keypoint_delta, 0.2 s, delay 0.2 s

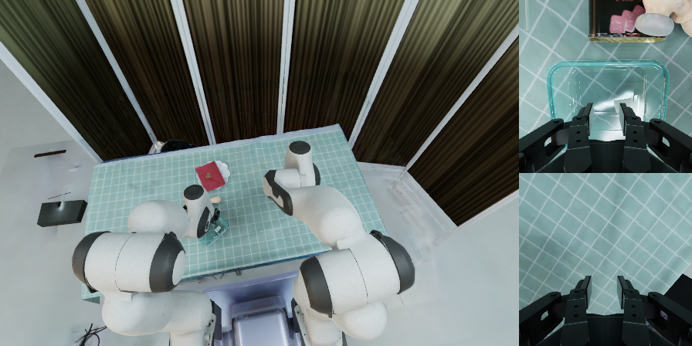R 121 1016 538, 0 100 -1, 72 -1 -70, 30. L -237 1142 451, 0 100 1, 70 0 71, 31. Camera 1216, -1 84 54, 100 1 0

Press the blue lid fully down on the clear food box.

R500500500500500500500500500 L483461510519497502510501499
